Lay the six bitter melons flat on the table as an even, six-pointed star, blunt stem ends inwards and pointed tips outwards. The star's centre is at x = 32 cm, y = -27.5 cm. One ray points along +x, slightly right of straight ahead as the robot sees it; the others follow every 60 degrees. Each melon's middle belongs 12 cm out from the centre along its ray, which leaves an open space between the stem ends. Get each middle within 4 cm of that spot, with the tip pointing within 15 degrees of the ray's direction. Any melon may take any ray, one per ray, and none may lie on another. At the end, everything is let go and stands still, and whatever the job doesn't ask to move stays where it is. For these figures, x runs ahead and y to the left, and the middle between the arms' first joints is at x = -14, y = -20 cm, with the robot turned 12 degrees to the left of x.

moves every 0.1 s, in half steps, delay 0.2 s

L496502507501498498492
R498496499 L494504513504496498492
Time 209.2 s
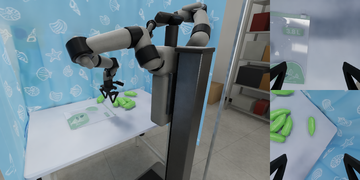C520 R505531533464583543527465590089e593466482 L459597462500600501565501424089e451511385

R498496499 L478508544510486495495
L468516572513480490500e482534540
L456524599520472488500e480552554
L453524615524468487500
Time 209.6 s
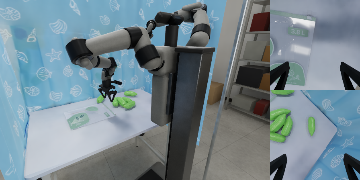C520 R505531533464583543527465590089e593466482 L455598467502600505571502430081e450514387

L451524626529466488500
L460532618526466488500
L461536614526466488500
L459532620527466489500
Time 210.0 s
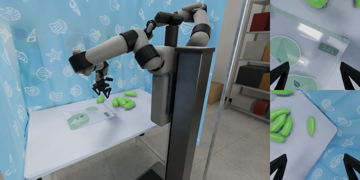C520 R505531533464583543527465590089e593466482 L442601488506597523586507450081e447527398

L457530618528464492500
L462530620529464493500
L471526609525470495500
L475524597524474497500
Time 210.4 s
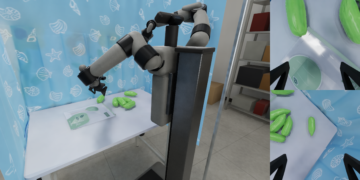C520 R505531533464583543527465590089e593466482 L430606511501591541597510476081e448543411

L488512566517484499500
L499506538508492499500
L501504517
L498500512
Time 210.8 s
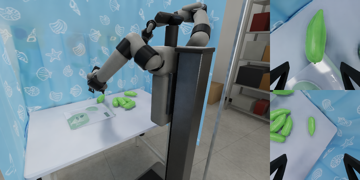C520 R505531533464583543527465590089e593466482 L424609525496585552599509492081e453552422

L501498508
L501498508
L499498507
L499498507
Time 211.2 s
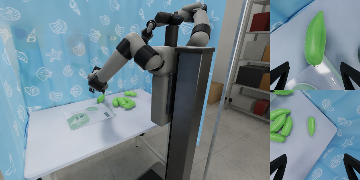C520 R505531533464583543527465590089e593466482 L425610526496585552599508494081e454553424

L500500506
hold
hold
hold
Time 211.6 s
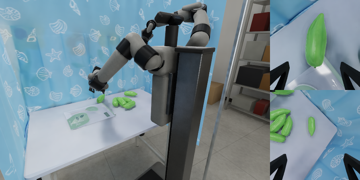C520 R505531533464583543527465590089e593466482 L424610527495585553599509494081e454553424

hold
L499518510500502500500
L500534521
L506554534500504500500
L512562547501506498500
L512562547
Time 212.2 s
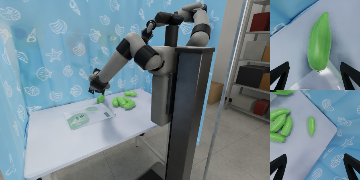C520 R505531533464583543527465590089e593466482 L422613529494584553599511495081e455554426

L513552543
L507524538
L508510528
L507500516501502498460
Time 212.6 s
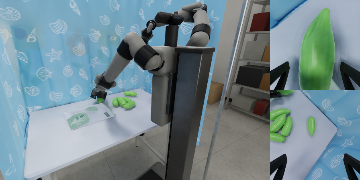C520 R505531533464583543527465590089e593466482 L423628536495585553599511493081e462556438

L504496508501502498460
L502494504501502498460
L500494503501502498460
L503494503500502500460
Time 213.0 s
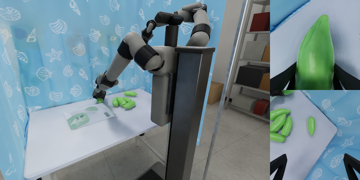C520 R505531533464583543527465590089e593466482 L424630539495584554599510493051e464555442

L502494501500502500460
L500476500
L497454500
L491424498
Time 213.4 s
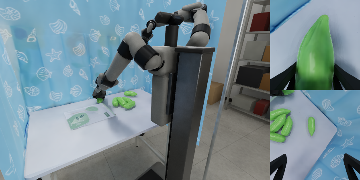C520 R505531533464583543527465590089e593466482 L424629539496584554599510492051e464554441

L482414484
L481426482
L485442487
L489476485
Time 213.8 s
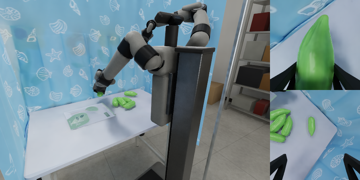C520 R505531533464583543527465590089e593466482 L425614541496583555599510492051e460552438

L492496485
L493508484
L492510485
L492508485
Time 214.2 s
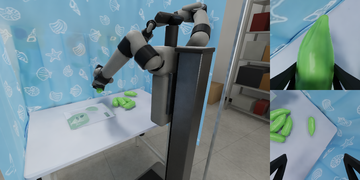C520 R505531533464583543527465590089e593466482 L425608541496583555599510492051e458549437

L492508485
L493506489
L498502496
hold
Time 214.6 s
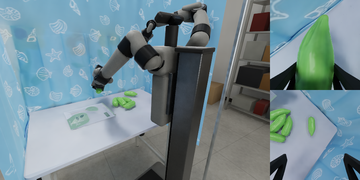C520 R505531533464583543527465590089e593466482 L424608540495584554599511492051e458549437

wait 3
L509500502
L516500506
L548498517500506500490
L579502525500508500490
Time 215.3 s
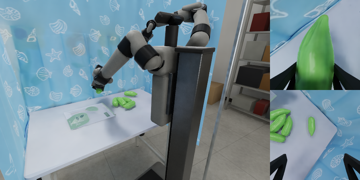C520 R505531533464583543527465590089e593466482 L424608539496584554599510492051e458549436

L615500537501514498490
L633498547503516500490
L650492559504518498490
L650490559505516497490
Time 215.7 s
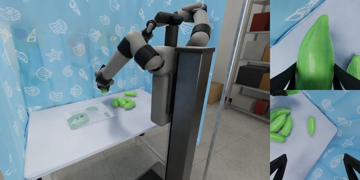C520 R505531533464583543527465590089e593466482 L438610542498585552598511485051e460552437

L645488555504516498490
L645488555504516498490
L645486555506516500490
L645486555504516501490
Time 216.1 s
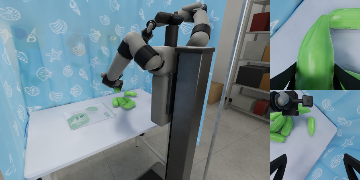C520 R505531533464583543527465590089e593466482 L466610550505585552596510474051e467555444

L642494549503514500490
L642490552503514500490
L640496551504516498490
L639502550504516498490
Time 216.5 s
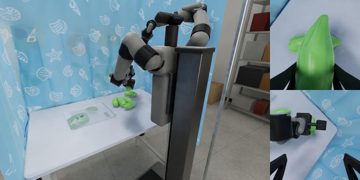C520 R505531533464583543527465590089e593466482 L492610558511585552593510464051e478556453

L611518542504512498490
L588526535506508500490
L549534523504504501490
L531542513
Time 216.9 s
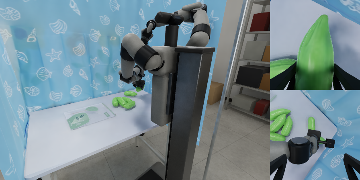C520 R505531533464583543527465590089e593466482 L514615565516585550589509456051e490555461

L517538511
L517534511
L514518514
L517508514
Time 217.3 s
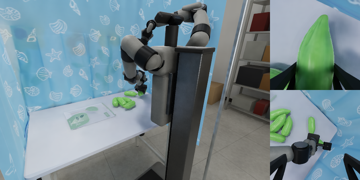C520 R505531533464583543527465590089e593466482 L517626566516585549588510454050e496555464

L517494514505500497530
L517486511504500498530
L514486512504500498526
L511486512506500500507
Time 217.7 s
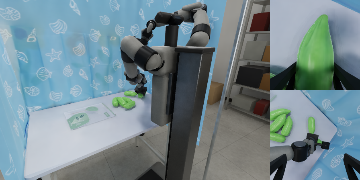C520 R505531533464583543527465590089e593466482 L517630566516585550589510455062e497555465

L512486510
L509488511
L506492508
L508492506
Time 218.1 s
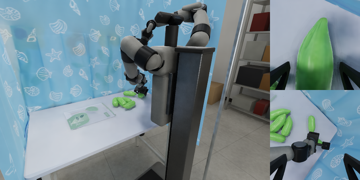C520 R505531533464583543527465590089e593466482 L517629566516585551589510455078e498555465

L506494505
hold
hold
hold
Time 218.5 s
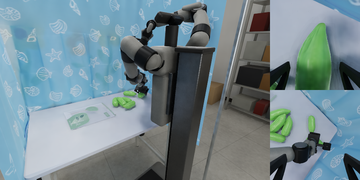C520 R505531533464583543527465590089e593466482 L519628567516584552589511455078e498555465

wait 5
L500486500
L500470500
L496446499
Re489488475 L480442493
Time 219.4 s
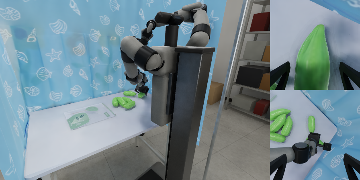C520 R505531533464583543527465590089e593466482 L520626568517584552589510455078e498555465

Re488484471 L458446475493500505500
R494496500 L446446459492504506500
R494496500 L419464431489508507500
L397482408485510508500
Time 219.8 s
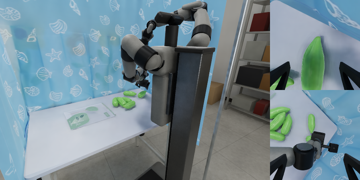C520 R506532532465583543527464590089e593464479 L521613568518583552589509454078e494554463

Re490490478 L376500390481508510500
Re488488474 L373498387481508510500
R497504497500494497472 L376494387481510510500
R493508496498490499472 L376490387482510511500
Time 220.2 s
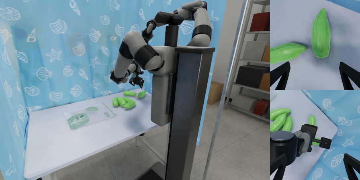C520 R506532533465583543527465590089e592464478 L505605551520587544584508446078e474552452

R486532488492470494485 L376488387482510511500
R478556479486450488500 L379486387484510510500
R474580472481434482500 L380482388484510510500
R470594467481424476500 L381480386484510510500
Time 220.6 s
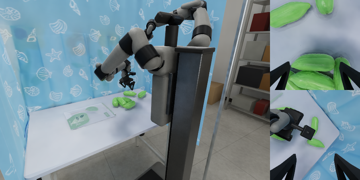C520 R504533532462584539517465592059e591463477 L487602533519592535579507439078e459544438

R470600464482420472500 L381478386485510511500
R470602464486420467500 L381478386485508511500
R475604468490422465500 L381478383485508511500
R476606467494422464500 L383474385485508511500
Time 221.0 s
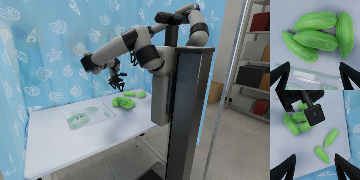C520 R495551525463593504457479588061e583467487 L465598511517596524572505431078e449527418

R479604466500422463500 L385474385485508511500
R477602465503422463500 L387474386485508511500
R476600464507422464500 L390474383485508511500
R472600465510422464500 L388474382485508511500
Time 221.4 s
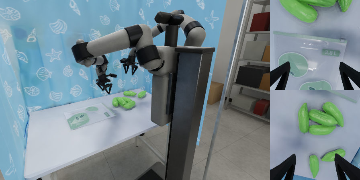C520 R489567520484598490418492557061e568472495 L447594494513598516566503425078e447515404

R470596464516422466500 L382474379486506514500
R470596464519424469500e400562494 L383474378486504514500
R474596465522424471500e408562485 L400474389485504511500
R475594468525426474500 L409476400487502510500
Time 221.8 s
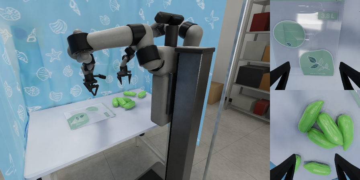C520 R481588514512599499401512501061e545484498 L426590472506600507557502418078e450506390

R478582473525436479500 L439480433492502506500
R483572477524444484500 L461486454496498505500
R492544491518464489500 L484492473
R501522498511480491500 L487492481
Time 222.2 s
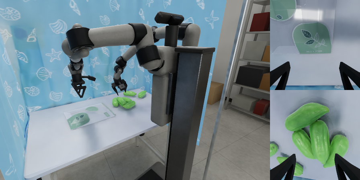C520 R474605508520596522413527459061e530496494 L413587458502600501554500416078e453503384

R508506509507492495500e499508502 L489492482
R510500519507496495500e503502505 L489492482
R513498516504500495500 L489492482
R512498510505498494500 L489492482
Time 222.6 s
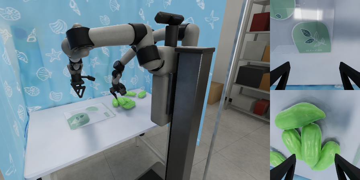C520 R472610505519594528419531450061e526500492 L412587457502600501554500416078e453502383

R509496511505500497500 L492494488
R508496512505500497500 L497498495
R508500506 L498500496
R508500506 L498500496
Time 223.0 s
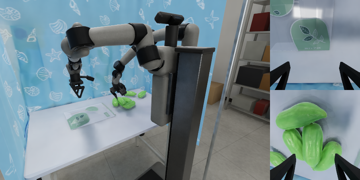C520 R472610506519594528419532450061e526500493 L411586456501600500555499416078e454502382

R505500507
R502498504
hold
hold
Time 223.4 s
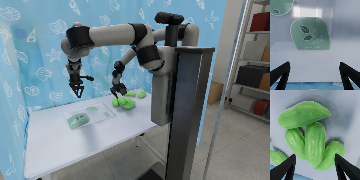C520 R473610507520593530420533450061e526500493 L411586455501600500555499417078e454502382

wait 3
R504516501501496498507
R507532504501494498507
R510554503500492500500
R508568506499494502500
R508566512e501556524
R507560511e506554526
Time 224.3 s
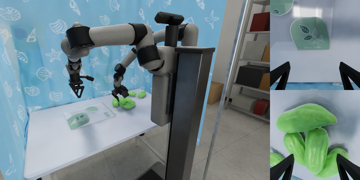C520 R476617508521593532423535447066e526504494 L411586455501600500555499417078e454502382

R505542504
R502526513
R496512507499502502460
R496504505500500503460
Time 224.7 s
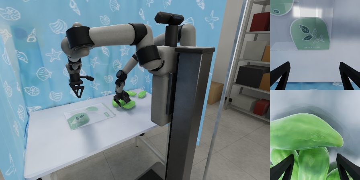C520 R478627510520593531424535446066e526512497 L411586455501600500555499417078e454502382

R497502497499500502460
R497502497499500502460
R498502499499500502460
R497502497499500502460
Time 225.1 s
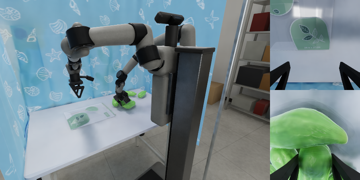C520 R477628511520593532423535447048e526513497 L411586455501600500555499417078e454502382

R496480499
R497460497
R497426500e520446507
R495406503e526432504
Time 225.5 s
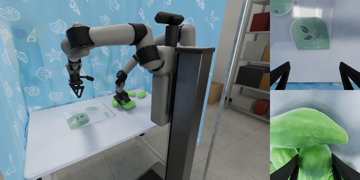C520 R477627511520593532423535446048e526513497 L411586455501600500555499417078e454502382

R499416507
R501434508
R500464500
R501486496
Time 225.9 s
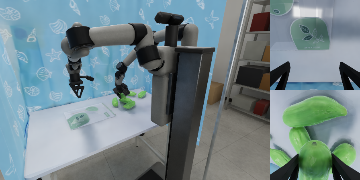C520 R476611512519593532422534447048e530501497 L411586455501600500555499417078e454502382

R501496496
R501498496
R501498496
R501498496
R500498497
hold
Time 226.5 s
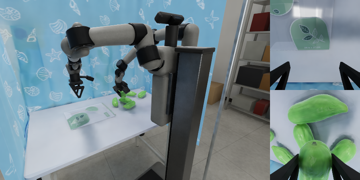C520 R477608512519593532422534447048e531499497 L411586455501600500555499417078e454502382

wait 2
R504500501500506500490
R510500503500512500490
R530500520500538500490
R546498536503562500490
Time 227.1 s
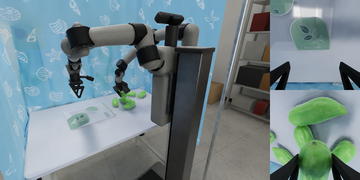C520 R477608511520593531422534447048e531499497 L411586455501600500555499417078e454502382

R564498552503582500490
R572500551502590501490
R577502552502594501490
R578502550501594498490
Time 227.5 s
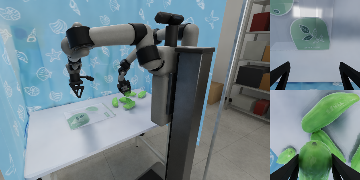C520 R487607517532593519407534489048e537498502 L411586455501600500555499417078e454502382

R576502549501596498490
R576504549501596498490
R575504553500594500490
R575504553502594501490
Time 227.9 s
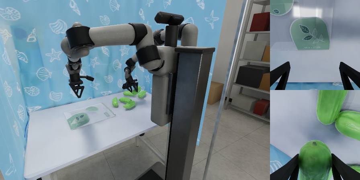C520 R502607526537593495420535549048e546498508 L411586455501600500555499417078e454502382

R576508562504596498490
R579516559503594497490e544522522
R563534546501576498490
R553546537503560497490
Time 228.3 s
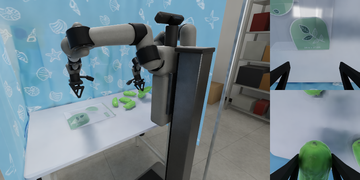C520 R516608535526593473468535588048e555501513 L411586455501600500555499417078e454502382

R531558519501534498490
R519564508501514498490
R509560502
R503556503
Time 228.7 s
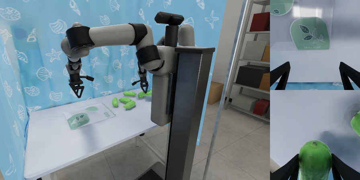C520 R524617541515593466500534594048e560508516 L411586455501600500555499417078e454502382

R494542500
R497532500
R500516506501498498521
R499506507503498500521
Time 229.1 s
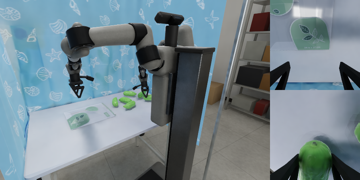C520 R525626540515592465502535594048e558515517 L411586455501600500555499417078e454502382

R499502504501500498519
hold
R499502504
hold
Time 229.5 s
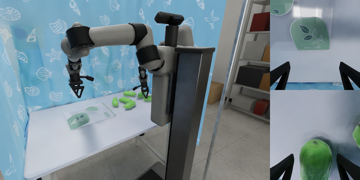C520 R525627541515593465502535594067e558516517 L411586455501600500555499417078e454502382

hold
hold
hold
hold
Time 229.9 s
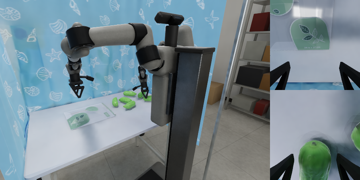C520 R525627541515593466502534594067e557516517 L411586455501600500555499417078e454502382

hold
R500488500
R500476500
R500454500
R504438501
R500436494503492503512
R492442485505482507512
R464462462507464516507
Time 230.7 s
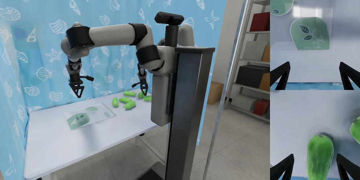C520 R523619541515593466500534594069e559510517 L411586455501600500555499417078e454502382

R443478449511448525500
R432492437507438529500
R429498432503436531500
R428500434501436533500
